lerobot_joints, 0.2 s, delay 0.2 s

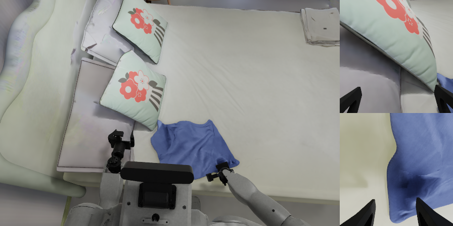R joints 15 -63 36 115 55 -28 51, 328 -337 44, 33 -13 -94, 88 41 25, 49. L joints -30 4 2 -125 3 27 1, 452 246 232, 93 -1 -36, -1 -100 -2, 89. Camera 53 -29 1434, 41 3 -91, 8 -100 1
{"right_j1.pos": 15.0, "right_j2.pos": -62.7, "right_j3.pos": 35.6, "right_j4.pos": 114.7, "right_j5.pos": 54.8, "right_j6.pos": -27.6, "right_j7.pos": 51.3, "right_grip.pos": 54, "left_j1.pos": -29.9, "left_j2.pos": 4.3, "left_j3.pos": 1.9, "left_j4.pos": -125.4, "left_j5.pos": 3.3, "left_j6.pos": 26.9, "left_j7.pos": 0.8, "left_grip.pos": 99}

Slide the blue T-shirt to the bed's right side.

{"right_j1.pos": 15.1, "right_j2.pos": -61.7, "right_j3.pos": 35.9, "right_j4.pos": 113.3, "right_j5.pos": 55.2, "right_j6.pos": -27.3, "right_j7.pos": 49.7, "right_grip.pos": 56, "left_j1.pos": -29.9, "left_j2.pos": 4.2, "left_j3.pos": 1.7, "left_j4.pos": -125.2, "left_j5.pos": 3.2, "left_j6.pos": 26.7, "left_j7.pos": 0.7, "left_grip.pos": 99}
